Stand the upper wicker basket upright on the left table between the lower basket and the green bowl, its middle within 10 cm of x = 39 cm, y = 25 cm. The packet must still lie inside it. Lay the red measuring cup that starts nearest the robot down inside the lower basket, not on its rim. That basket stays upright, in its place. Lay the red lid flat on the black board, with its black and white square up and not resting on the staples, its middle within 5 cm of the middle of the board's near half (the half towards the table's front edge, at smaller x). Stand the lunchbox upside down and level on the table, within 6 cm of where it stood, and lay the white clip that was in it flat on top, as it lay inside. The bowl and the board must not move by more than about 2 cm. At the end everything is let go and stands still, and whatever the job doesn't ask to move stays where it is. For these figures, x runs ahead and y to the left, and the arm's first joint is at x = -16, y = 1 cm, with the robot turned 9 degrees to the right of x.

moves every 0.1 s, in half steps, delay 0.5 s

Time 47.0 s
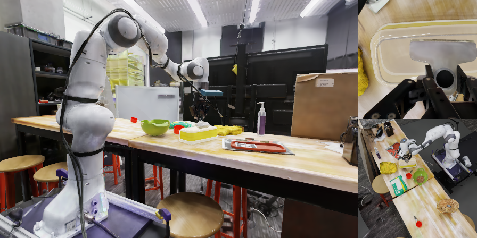C509 R529543496500600500418500443034e440450419

R495500497
hold
hold
hold
hold
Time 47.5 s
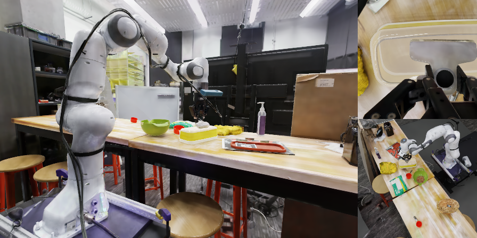C509 R529543496500600500418500443034e440450419

hold
R501500498498500499514
R501500498498500499512
R501480498498500499512
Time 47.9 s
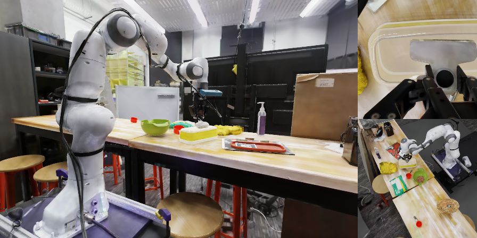C509 R528543496500600500418500443034e440450418

R502458501498500499507
R489414508500496500500
R476378512499492502500
R429388537501480503500
R386414558503468504500
